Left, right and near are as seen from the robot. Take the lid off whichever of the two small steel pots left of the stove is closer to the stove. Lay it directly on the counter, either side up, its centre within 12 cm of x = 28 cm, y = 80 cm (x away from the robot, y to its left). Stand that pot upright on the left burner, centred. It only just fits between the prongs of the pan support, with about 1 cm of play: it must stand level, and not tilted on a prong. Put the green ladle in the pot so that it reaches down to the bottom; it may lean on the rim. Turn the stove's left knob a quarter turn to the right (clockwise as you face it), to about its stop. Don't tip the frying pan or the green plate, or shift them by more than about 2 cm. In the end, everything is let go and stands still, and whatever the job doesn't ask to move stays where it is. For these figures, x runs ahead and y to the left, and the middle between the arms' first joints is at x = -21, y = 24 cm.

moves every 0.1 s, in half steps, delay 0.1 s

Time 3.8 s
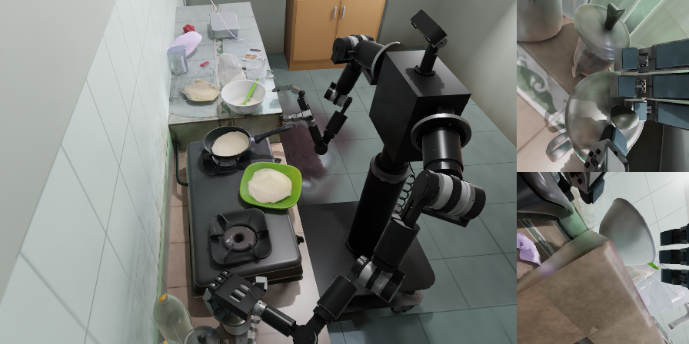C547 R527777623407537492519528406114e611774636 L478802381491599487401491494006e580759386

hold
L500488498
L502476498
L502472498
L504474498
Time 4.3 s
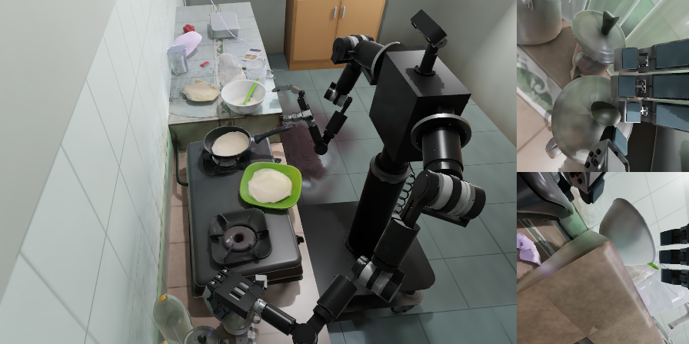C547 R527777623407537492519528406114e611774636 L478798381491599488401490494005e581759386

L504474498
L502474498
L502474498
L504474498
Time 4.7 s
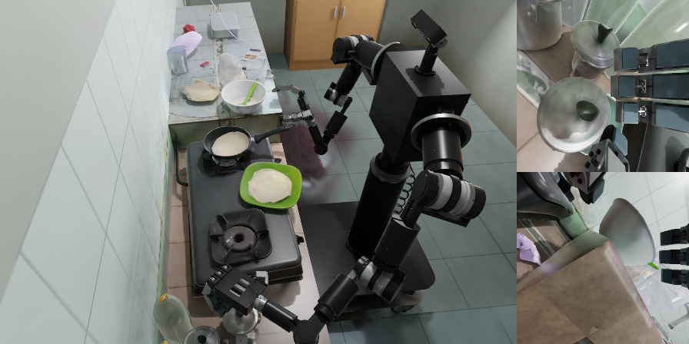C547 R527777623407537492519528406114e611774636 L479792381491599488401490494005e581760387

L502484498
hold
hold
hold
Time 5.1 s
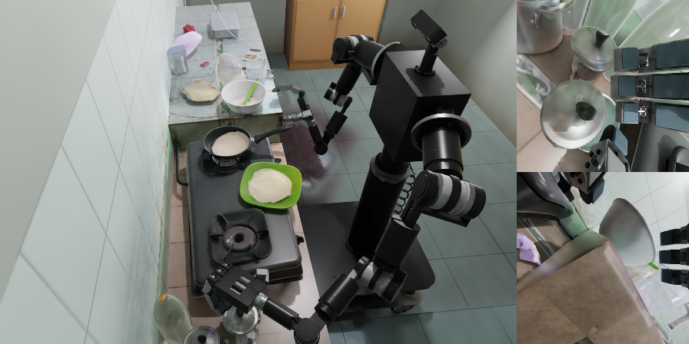C547 R527777623407537492519528406114e611774636 L479790380491599487401490494005e582761387

hold
L505508492500494500521
L508514485500490500521
L510516485500490500505
L507512487500490500520
L507512487500490500522
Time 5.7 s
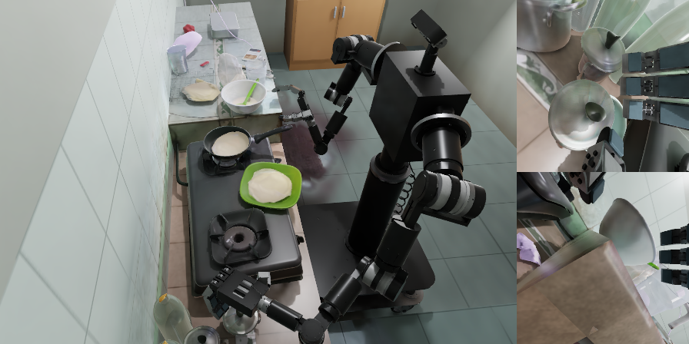C547 R527778623407537492519528406114e611774636 L481793377492599486401490487042e585763388

L507512487500492500505e522512496
L507512491500494500500e523510492
L505510490500496500512
L505510492502498500511
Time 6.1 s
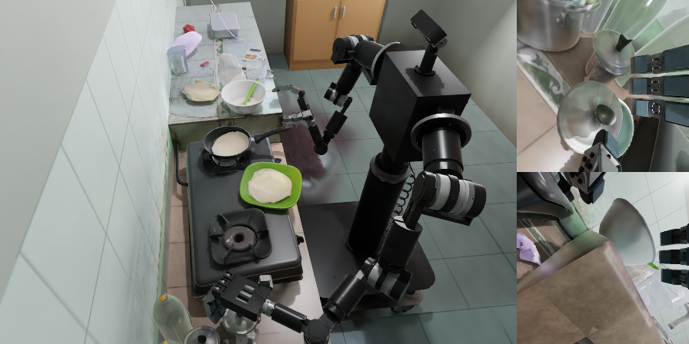C547 R527778623407537492519528406114e611774636 L482795375493599486402490482056e588765388

L503510494
L502510496500498500500
L502508496
L502508496e513504489
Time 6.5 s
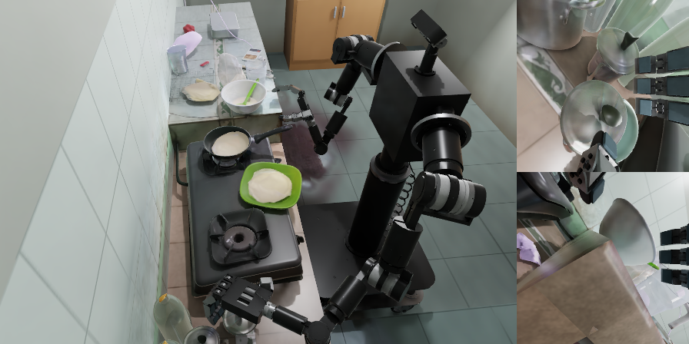C547 R527778623407537492519528406114e611774636 L483797374493599486402490481058e589765388

L502506496e513504487
L503506494
L500506496500498500500
L500504498
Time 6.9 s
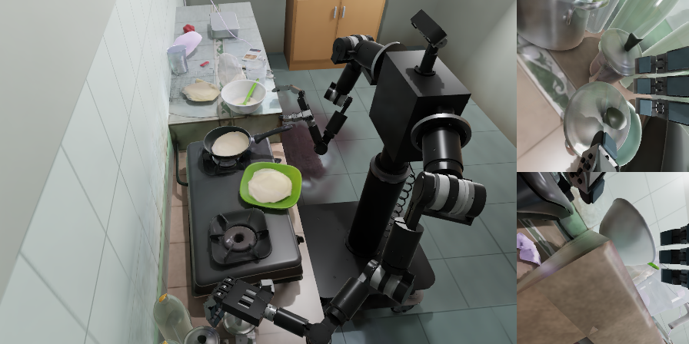C547 R527777623407537492519528406114e611774636 L483798373493599487402490480058e591765387

L502504498
L502504498
L500504498
L500504498
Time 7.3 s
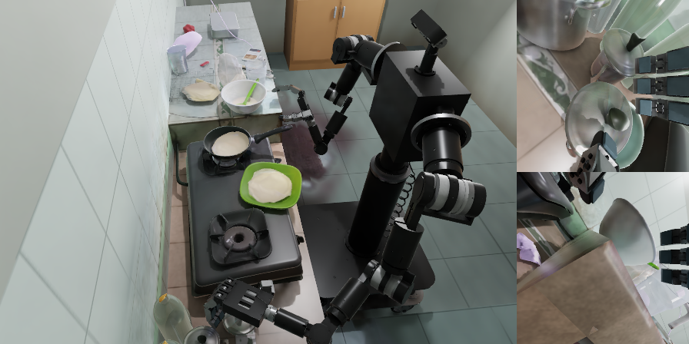C547 R527778623407537492519528406114e611774636 L483799372493599487403490480058e591766387

L502504498
L502504496e511502493
L500504496500498500500e511502493
L500504498
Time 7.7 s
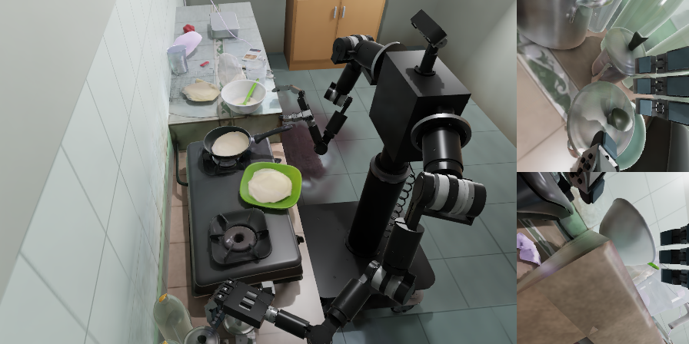C547 R527778623407537492519528406114e611774636 L484800372493599487403490479058e592766386

L502504498
L502504498
hold
hold
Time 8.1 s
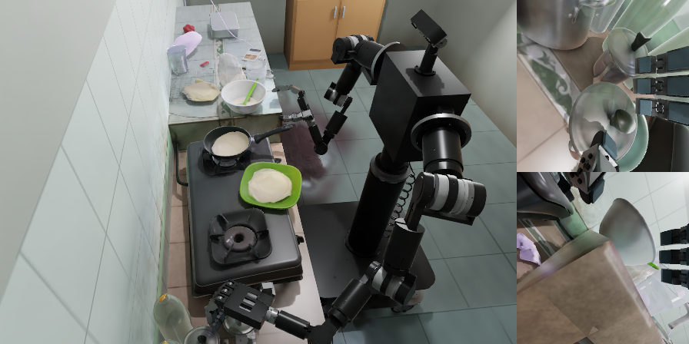C547 R527778623407537492519528406114e611774636 L484800371493599487403490479058e592766386

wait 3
L498502500500500500484
L496502500500500500484
L496502500
L494502499
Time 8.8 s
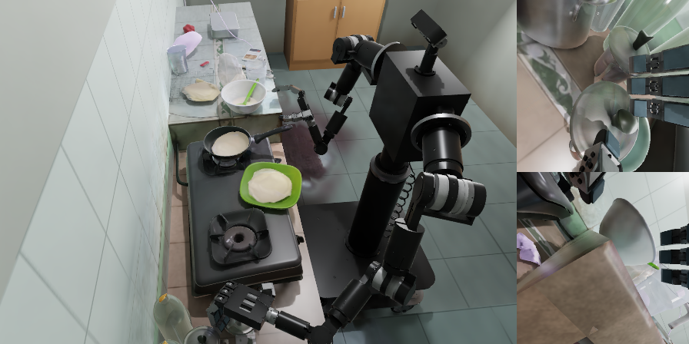C547 R527778623407537492519528406114e611774636 L484801371493599487403490479042e592766386

hold
L498500500500500500466
L500500500500500500465
hold
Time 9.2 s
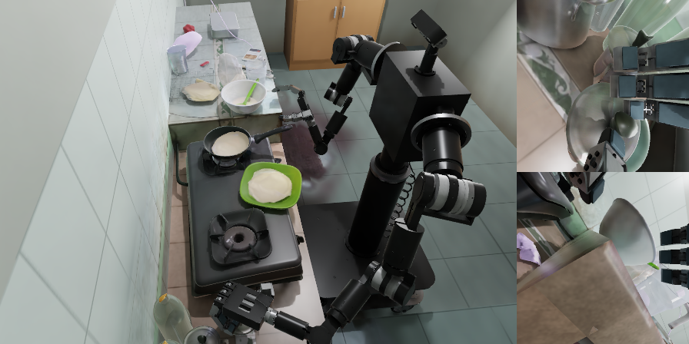C547 R527778623407537492519528406114e611774636 L483801371493599487403490479005e592766386

hold
L500500500500500500505
L500500500500500500505
hold
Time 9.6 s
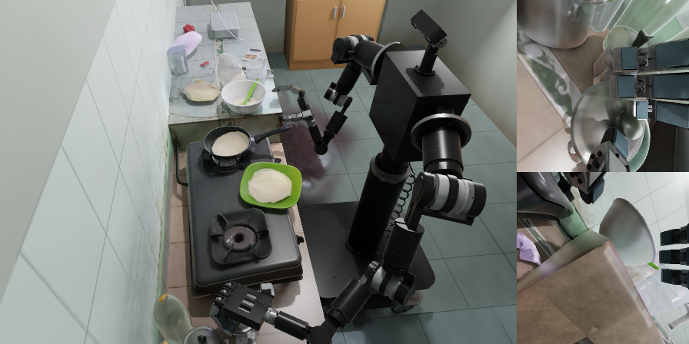C547 R527778623407537492519528406114e611774636 L483801371493599487403490479006e592766386

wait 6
L506488499
L512478497
L512476497
L512478499
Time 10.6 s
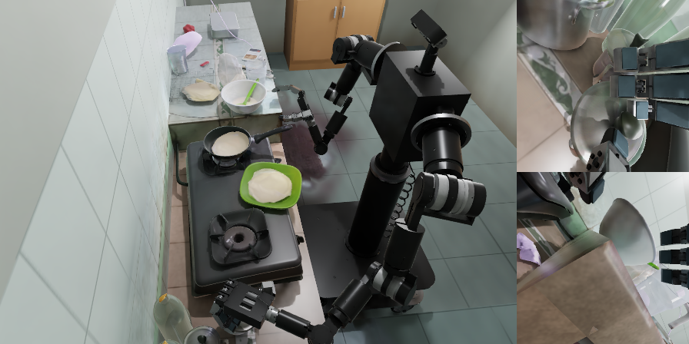C547 R527778623407537492519528406114e611774636 L485797372493599487403490479006e593766385

L512478499
L514476497
L512480497
L506492499
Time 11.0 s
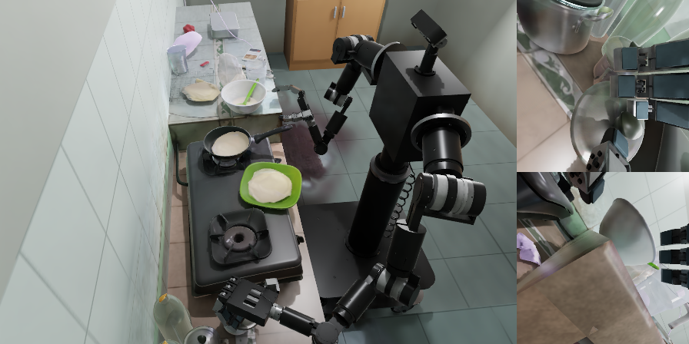C547 R527778623407537492519528406114e611774636 L487792371493599487403490479006e596767384

Le509502493
Le509500493
hold
hold
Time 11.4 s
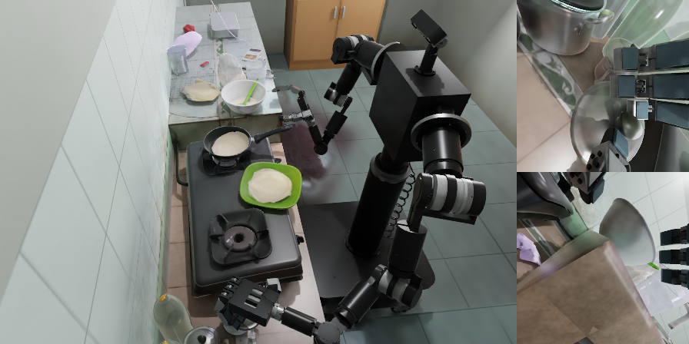C547 R527778623407537492519528406114e611774636 L488792371493599487403490479006e598768384

hold
L507504507e511508509
L534516519502494500500e539522530
L570530529502490500500e575538554
L594536529502486500500e598538566
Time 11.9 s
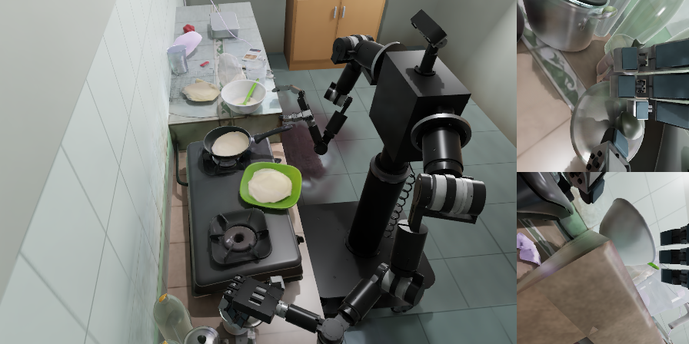C547 R527778623407537492519528406114e611774636 L495795375493599487403490476006e605771390

L604532524500484500500e606532571
L595522515498486498500e592518561
L564514506498490498500e559508536
L526506503e525502514
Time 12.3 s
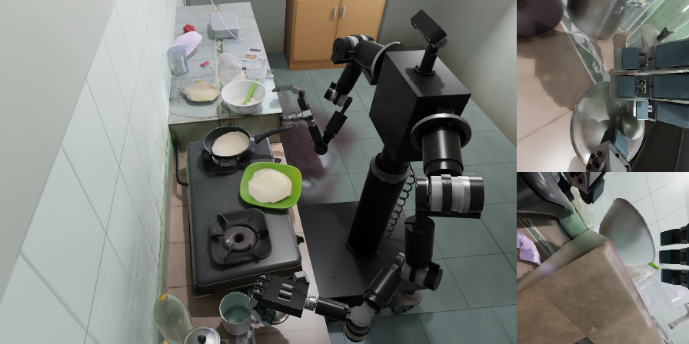C547 R527778623407537492519528406114e611774636 L514800378495599486406491466006e622776401

L506502503
hold
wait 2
L504512500e500500498
L516542502500502498500e507500507
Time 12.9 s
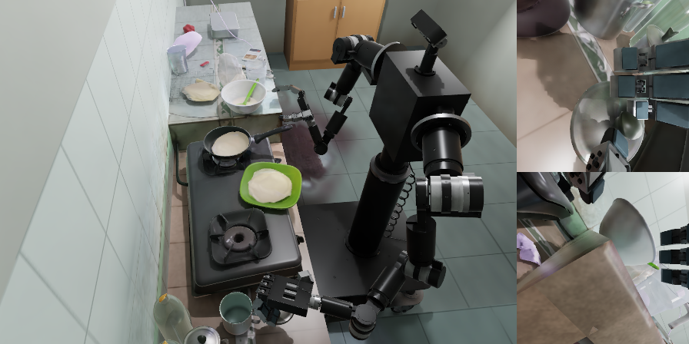C547 R527778623407537492519528406114e611774636 L514800378494599485407489466006e625776403

L528574505e511500513
L539594510e518500522
L547596517e518500524
L541578516e514500519
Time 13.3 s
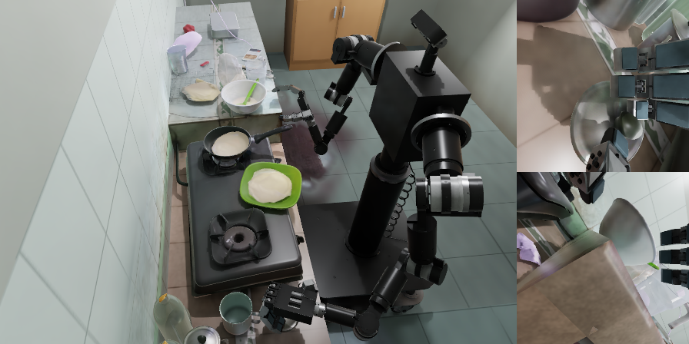C547 R527778623407537492519528406114e611774636 L522819378495599484407490466006e627776406

L527548511e509500511
L512518505e504500504
hold
hold
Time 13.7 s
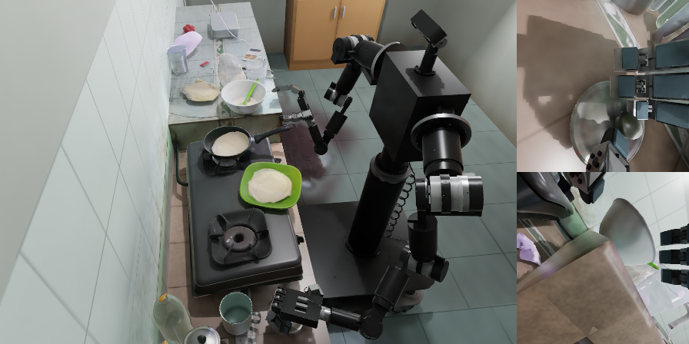C547 R527778623407537492519528406114e611774636 L525825380496599485407491466006e629776408

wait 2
L500512500
L500524500
L500520502
L500512500e520498478
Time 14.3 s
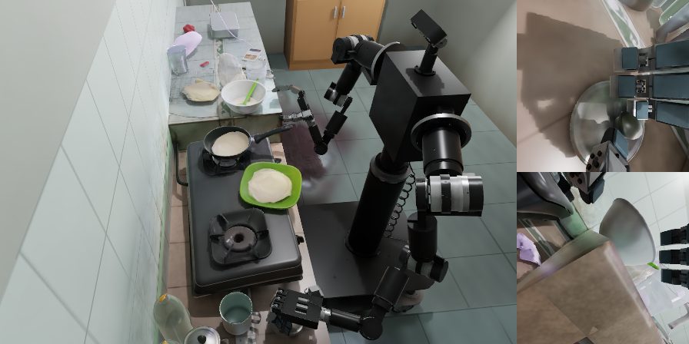C547 R527778623407537492519528406114e611774636 L526829380496599486407491465006e629776407

L500506500502500502540e522498478
L500502500502500500540
L500500500500500500526
L500500500498500500514
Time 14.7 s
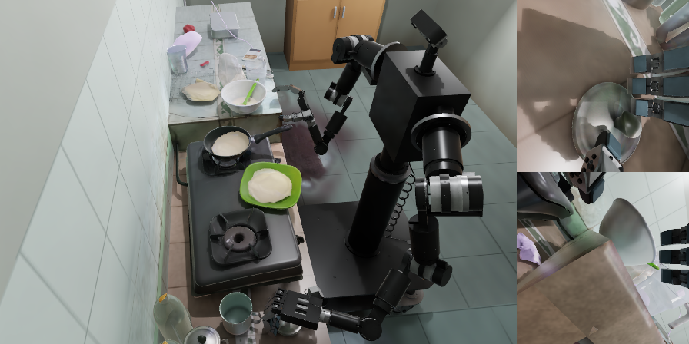C547 R527778623407537492519528406114e611774636 L525829380495599486407490466056e630776405

hold
hold
hold
hold
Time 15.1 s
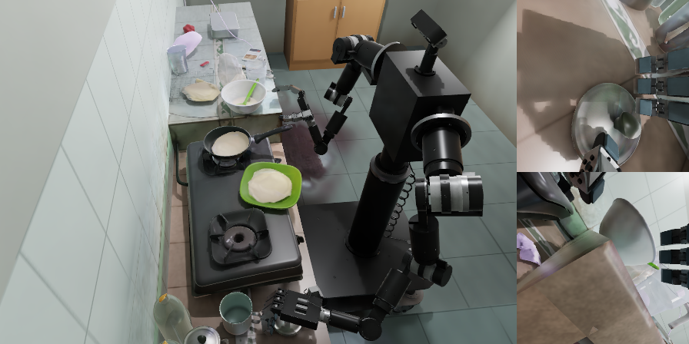C547 R527778623407537492519528406114e611774636 L525829380495599486407490466060e631776405

hold
L500488500
L500476500
L500474500
L502474500e528496485
L500472498e530496479
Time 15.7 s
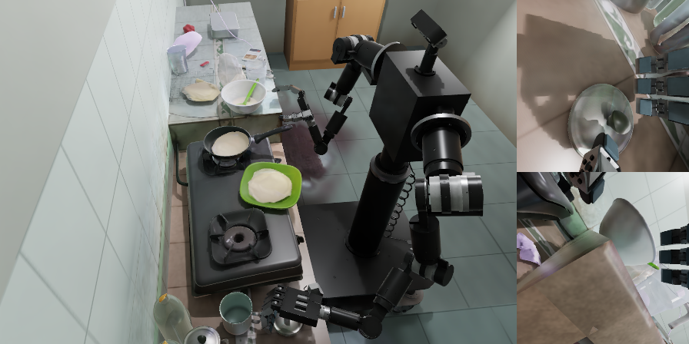C547 R527778623407537492519528406114e611774636 L525824380495599486407490465060e633776404

L502474496
L500478500
L500480500500500500507
L500474502500500500507
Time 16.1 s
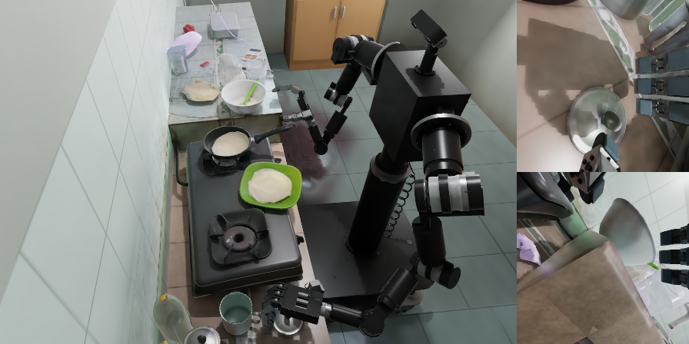C547 R527778623407537492519528406114e611774636 L525819381495599486406491466066e637775402

L500472502e524496482
L500474502e526494478
L502474498
L502472500
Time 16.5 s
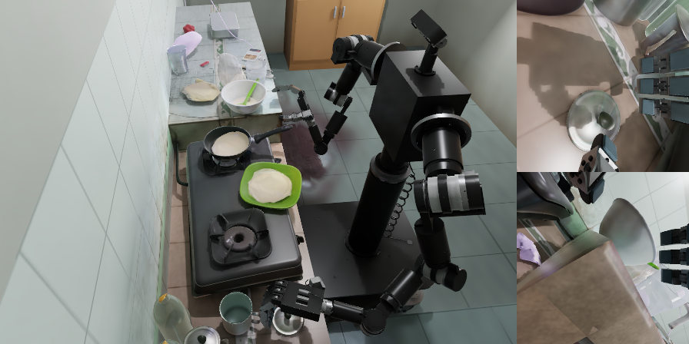C547 R527778623407537492519528406114e611774636 L525813381495599486406491466067e640775399

L500480502
L500480504500500500519
L499476506500500500519
L499474506e520494482
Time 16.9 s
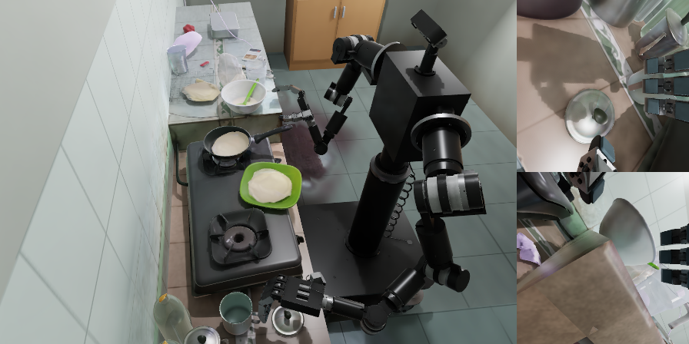C547 R527778623407537492519528406114e611774636 L525808383495599487406491466087e642774398

L499474506e520492478
L499472506
L499476506
L500490502
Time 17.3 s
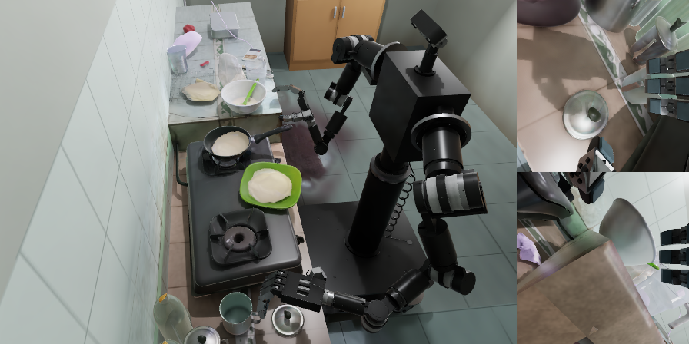C547 R527778623407537492519528406114e611774636 L525802384495599486406491466086e645773395

hold
hold
hold
L494496495500496502500e497502510
L475488484501488508500e485506527
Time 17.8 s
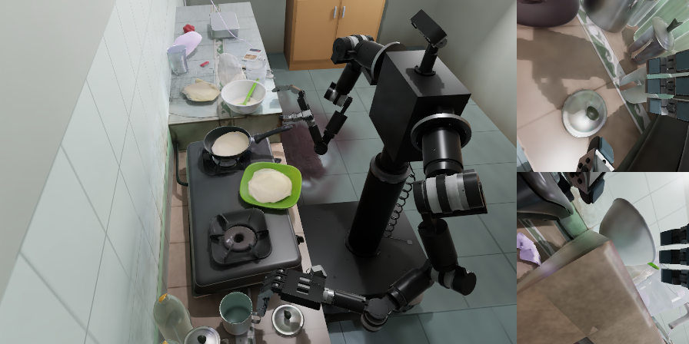C547 R527778623407537492519528406114e611774636 L525802384495599486407490466086e643774397

L453478465500476516500e469512545
L436468452500466522500e453512566
L431466443504456522500e435510584
L432472439508450521500e422504597
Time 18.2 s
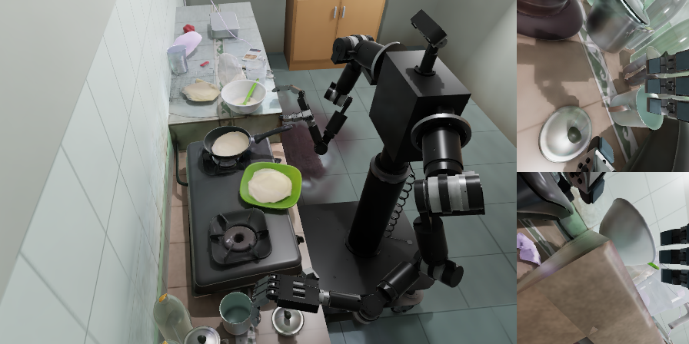C547 R527778623407537492519528406114e611774636 L512796373484597482420477444086e634775409

L437482444510448517500e411492606
L446494458513448511500e407478611
L449506483518450506500e402464613
L455516510522458498500e407450607
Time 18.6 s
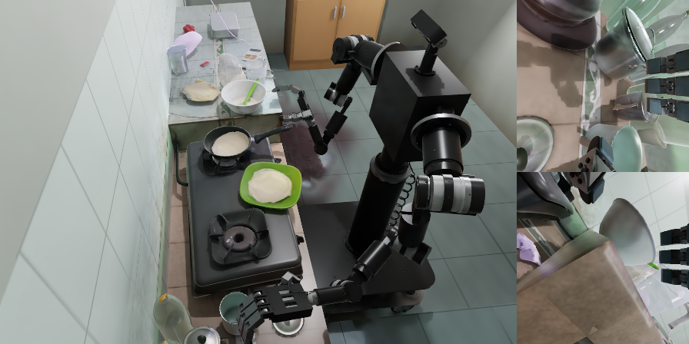C547 R527778623407537492519528406114e611774636 L500794363483597482450476417086e616771431

L454522538527466495500e412440600
L456522558525474490500e425434587
L459516572525482490500e438434574
L463510573521490490500e452440560
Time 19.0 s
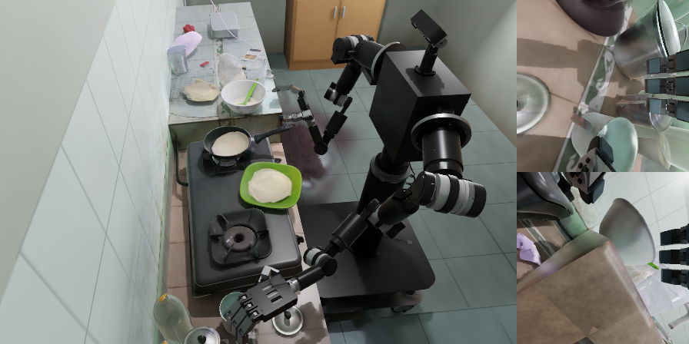C547 R527778623407537492519528406114e611774636 L491799373492600497468494405086e600760450

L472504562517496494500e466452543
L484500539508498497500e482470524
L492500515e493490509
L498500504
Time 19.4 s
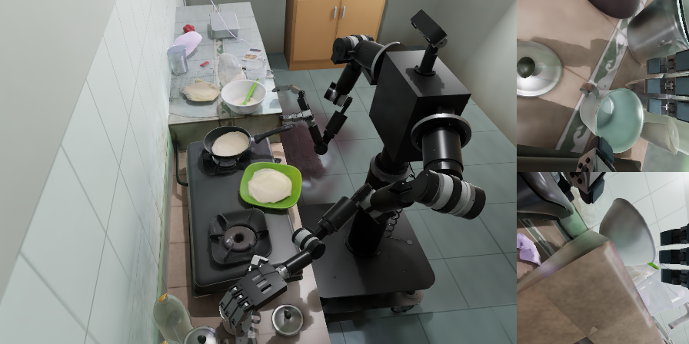C547 R527778623407537492519528406114e611774636 L488800381496600504471503404086e595752457

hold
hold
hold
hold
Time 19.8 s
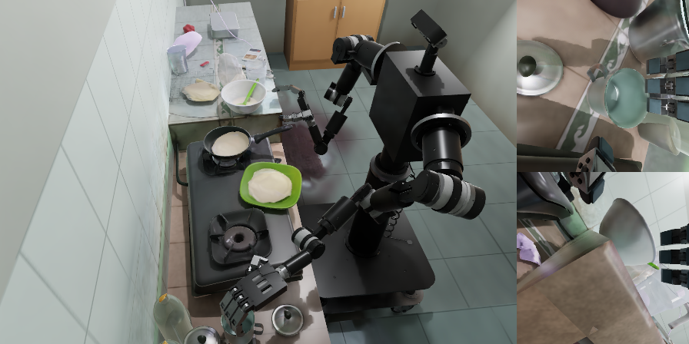C547 R527778623407537492519528406114e611774636 L488800381496600504471503404086e595752457

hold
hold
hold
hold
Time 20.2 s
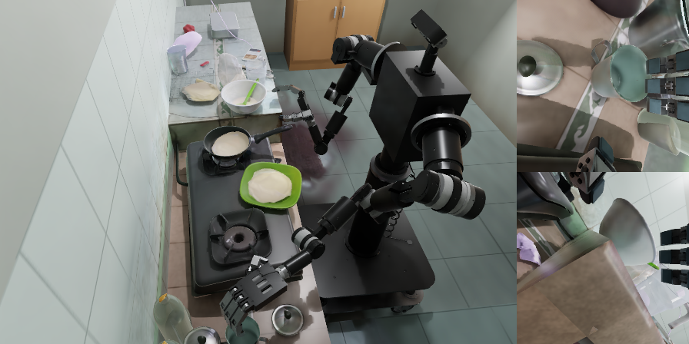C547 R527778623407537492519528406114e611774636 L488800381496600504471503404086e594752457

hold
L505500474498494498500e488498497
L516498417496478498500e463490486
L525498384496468498500e446484481
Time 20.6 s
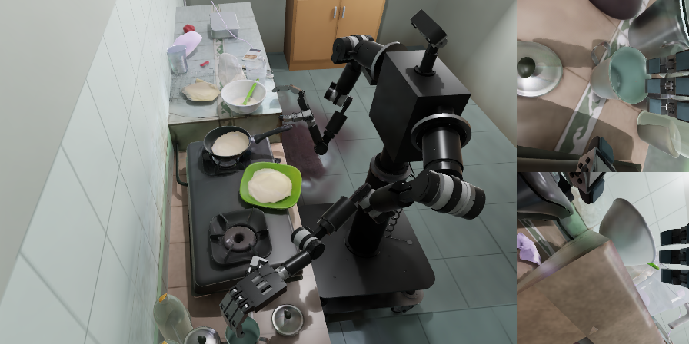C547 R527778623407537492519528406114e611774636 L489800374498600502477501403086e592751456

L521500410500472500500e456486482
L508498463500488500500e481492492
L501498494
hold
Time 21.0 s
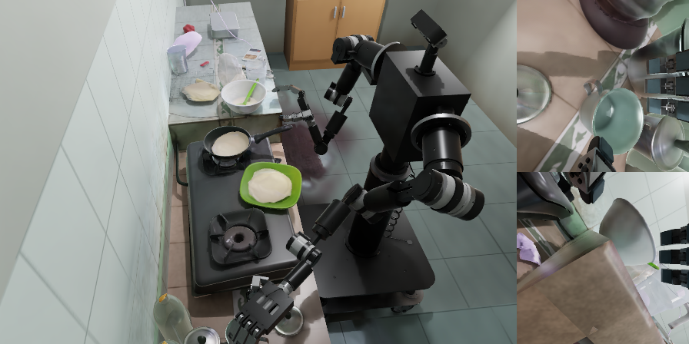C547 R527778623407537492519528406114e611774636 L492800361498600501490501401086e585749453

hold
hold
L500506502500500500514
L502514502500500500514
L504516502500500500518
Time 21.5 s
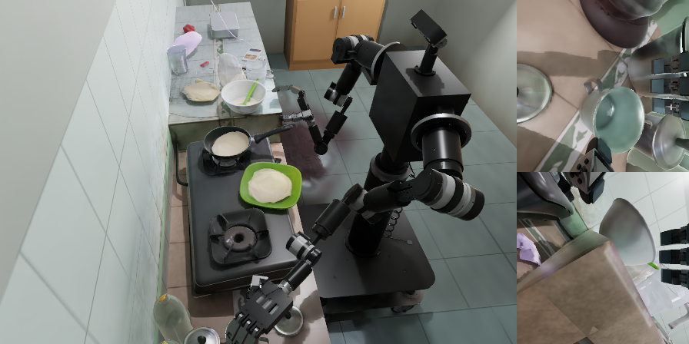C547 R527778623407537492519528406114e611774636 L492801362498600501489501401100e585749453

L504516502500500500514
L502520502
L500524500
L500522500
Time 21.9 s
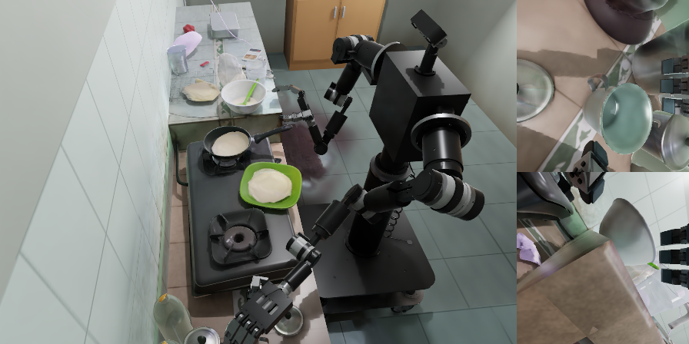C547 R527778623407537492519528406114e611774636 L492805363498600502489501401114e585750453

L500510500
L500510500
L500516498
L500516498
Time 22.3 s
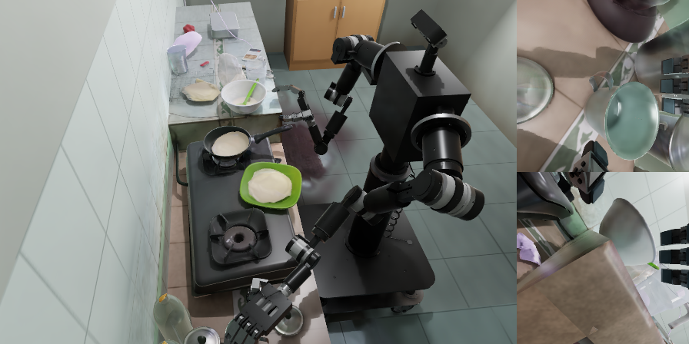C547 R527778623407537492519528406114e611774636 L492808363498600502489502401114e585750452

L500514500
L500510500
L500504500500500500460
L500500498500500500460
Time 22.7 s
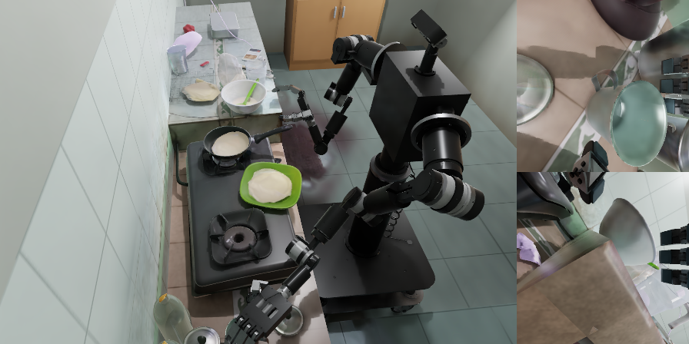C547 R527778623407537492519528406114e611774636 L492809363496600501489501401078e585751451

L500502500500500500495
L502502500500500500493
hold
hold
